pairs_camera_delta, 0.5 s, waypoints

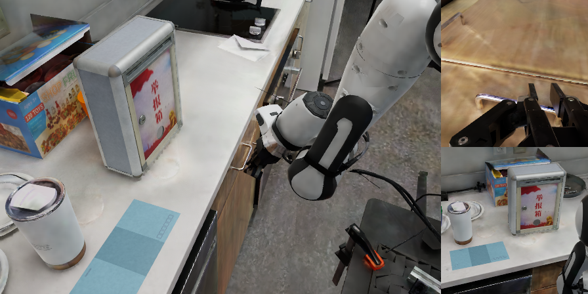R 81 56 1010, -33 41 85, -32 79 -52, 22. Camera 808, 0 -73 -68

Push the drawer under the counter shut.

position x=+43 y=-12 z=-71 rotation rx=-0.3 ry=+0.3 rz=+0.0 grip=+66
